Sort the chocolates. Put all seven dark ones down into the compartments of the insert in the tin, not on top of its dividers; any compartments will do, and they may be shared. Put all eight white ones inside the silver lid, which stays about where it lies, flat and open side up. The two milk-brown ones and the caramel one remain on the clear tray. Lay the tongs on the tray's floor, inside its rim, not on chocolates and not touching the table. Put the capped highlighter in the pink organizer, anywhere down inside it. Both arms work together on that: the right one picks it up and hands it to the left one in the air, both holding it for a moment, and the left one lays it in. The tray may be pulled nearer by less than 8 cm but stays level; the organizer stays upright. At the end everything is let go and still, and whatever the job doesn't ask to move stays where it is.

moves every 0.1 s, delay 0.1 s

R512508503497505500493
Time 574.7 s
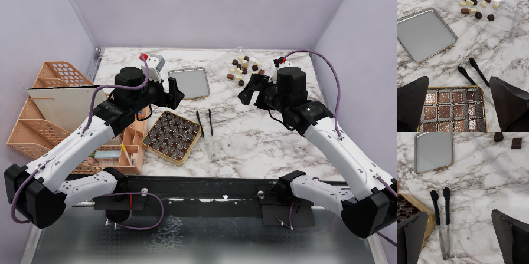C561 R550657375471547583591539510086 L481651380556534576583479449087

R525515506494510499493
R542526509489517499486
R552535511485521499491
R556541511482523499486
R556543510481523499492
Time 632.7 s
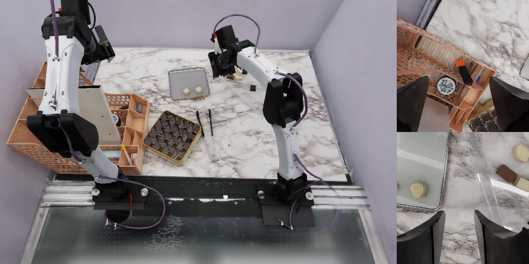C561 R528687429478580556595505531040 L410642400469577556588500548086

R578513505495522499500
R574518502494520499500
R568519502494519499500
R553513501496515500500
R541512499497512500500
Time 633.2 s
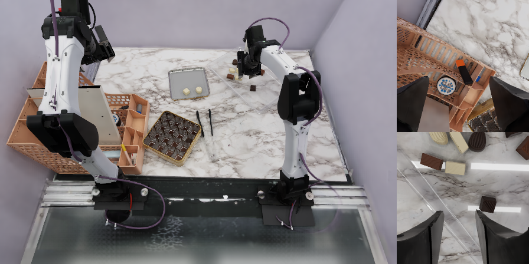C561 R558692432494584554600505504042 L410642400469577556588500548086

R526513496497509499500
R517513495497506499500
R507510495498504500500
R504509495498502500500
R502509494
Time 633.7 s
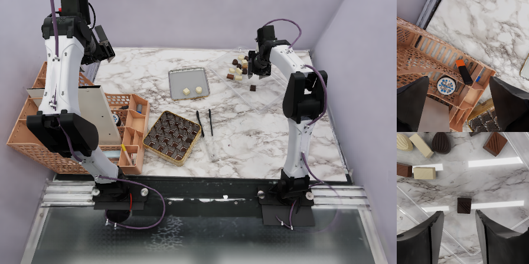C561 R568693432499584554600505495042 L410642400469577556588500548086

R501509495
R501509495
R501509495
R501507496
R501504498
hold
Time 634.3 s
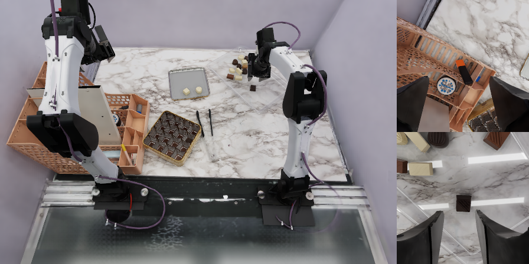C561 R568696430499586551600505494042 L410642400469577556588500548086

R500498502
R500496502
R500496502
R500496501
R500497501
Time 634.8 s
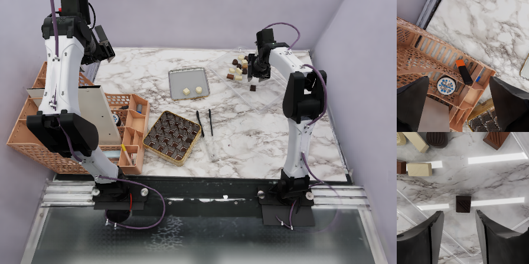C561 R568696430499586552600504494042 L410642400469577556588500548086

R500497500
R500497500
R500497500
R500497500
R501510500498500499500
R503522499495501499500
R503531497493501498500
R503540496491500498500
R503543495490500498500
R502542495490500499500
R502532496493500499500
R502523497495500499500
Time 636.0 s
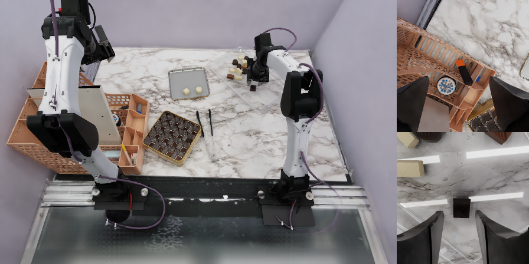C561 R568703429501588547600503493042 L410642400469577556588500548086

R501518498496500499500
R501518498496500499500
R501518498495500499500
R501518498495500499500
R501517498496500500500
R501511498
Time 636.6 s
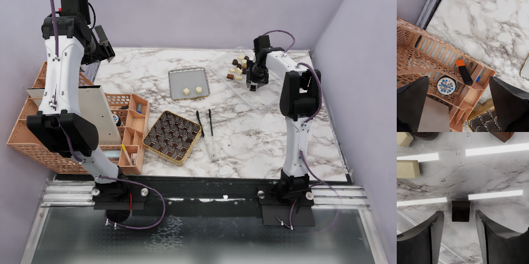C561 R569707429501589545600502493042 L410642400469577556588500548086

hold
R500497500
R500497500
R500497500
R500497500
R500497500
R500497500
R499497500
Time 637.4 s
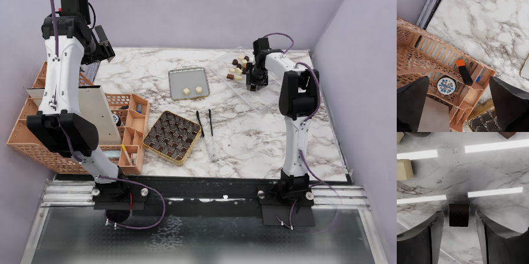C561 R569709429502590543600502493042 L410642400469577556588500548086

R498498500
R497498500
R497497500500499500460
R498498500500499500460
R498498500500499500471
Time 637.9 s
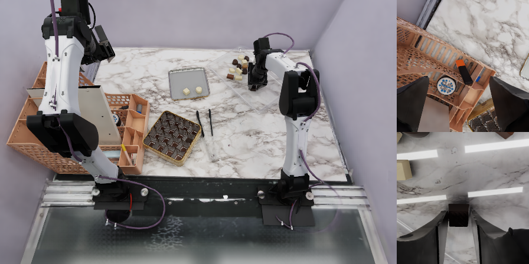C561 R570708429502590543600502492028 L410642400469577556588500548086

R500499500500500500474
R499500500500500500474
R500500500500500500474
R500483502504500501490
R501467504507500501490
R497449503511499501490
R493432502514497502490
R475436485511490501490
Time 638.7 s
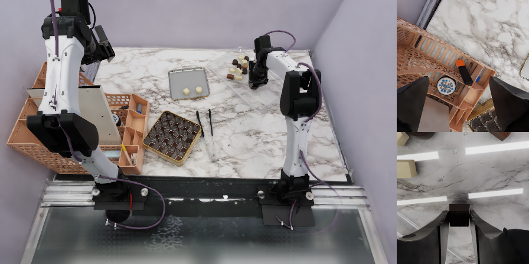C561 R569703429501589546600503493027 L410642400469577556588500548086

R458451467506484499490
R441474449499478497490
R433492439493474495490
R436499438491473494490
R442498439491474493490
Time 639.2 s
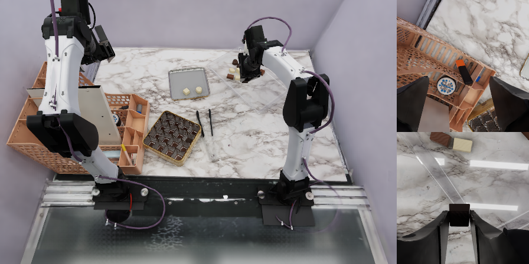C561 R551685419491585552599503513027 L410642400469577556588500548086

R446496439492475493490
R446495438493475493490
R445497436493474494490
R446499436493474493490
R447502437493474493490
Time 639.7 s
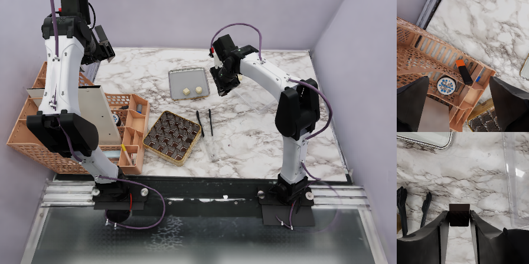C561 R526683400481590540590500543027 L410642400469577556588500548086

R447502439493475493490
R445502443494475494490
R444506445494475494490
R445516444492475493490
R447521442491475491490
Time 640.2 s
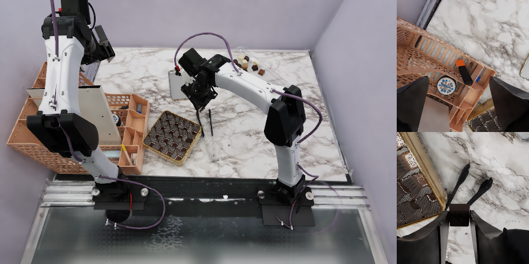C561 R501681379473592528572500570027 L410642400469577556588500548086

R452524447492477491490
R458524452493479492490
R476529468495485494490
R491533482496491495490
R501531493497495496490
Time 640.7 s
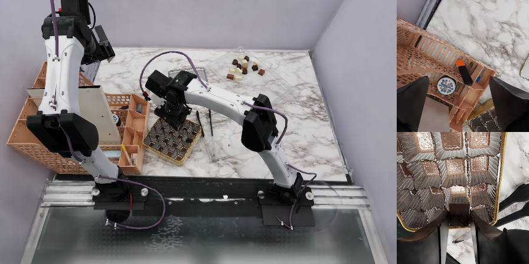C561 R481687362473595514552502586027 L410642400469577556588500548086

R503530498499497497490
R501524500499498498490
R500519501
R500513502
R501513501
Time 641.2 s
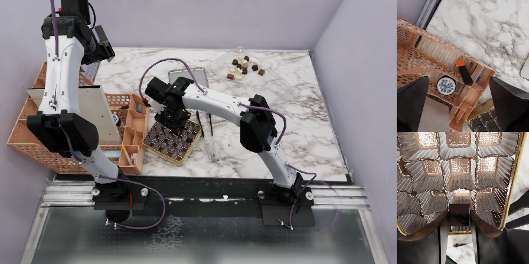C561 R482692361474596513550502586027 L410642400469577556588500548086

R501513501
R502513501
R502513500500498498490
R503512500
R502508500
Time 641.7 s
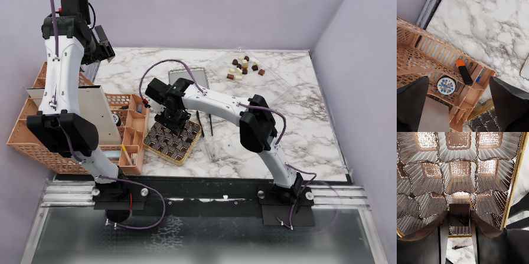C561 R482694361475596513549502587027 L410642400469577556588500548086

R500503501
hold
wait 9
R501503502
R502507505
R502507505
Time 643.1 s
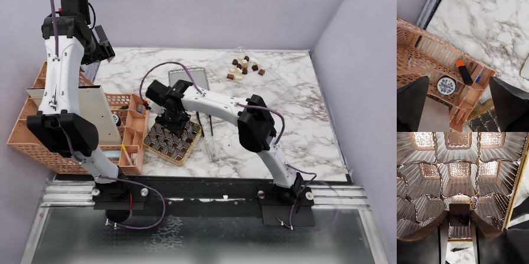C561 R482695361475596512548501587027 L410642400469577556588500548086

R502507503
R501506500
R500505499
R501505498
R501504498
